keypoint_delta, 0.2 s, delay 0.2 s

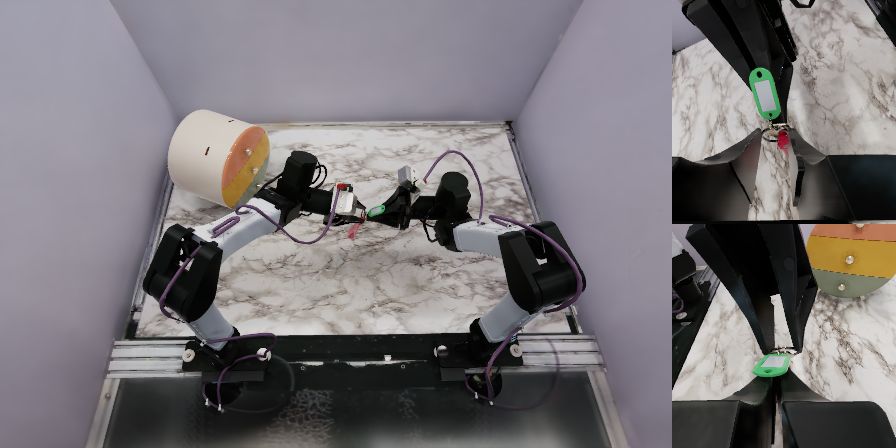R 87 767 466, -100 1 3, 3 4 100, 2. L 59 761 466, 96 29 -5, -14 32 -94, 29. Camera 954, 0 87 50, 100 0 0

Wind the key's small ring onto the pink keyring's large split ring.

R498499499500499505500498496 L503496492499508517498506493
